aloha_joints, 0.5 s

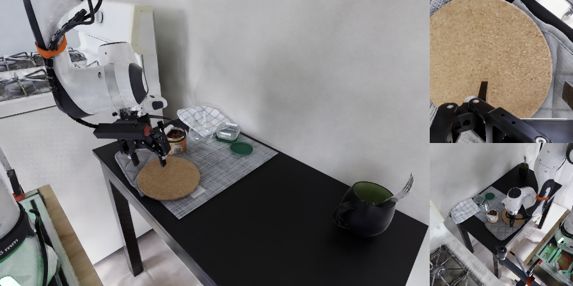R joints 4 11 14 -156 -45 166 27, 356 139 41, 10 -15 -98, -56 81 -18, 88. Camera 95 -427 499, 57 62 -53, 75 -66 3
[0.070, 0.184, 0.240, -2.730, -0.788, 2.894, 0.463, 1.00]

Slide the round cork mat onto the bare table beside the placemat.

[0.115, 0.267, 0.173, -2.687, -0.915, 2.924, 0.570, 1.00]
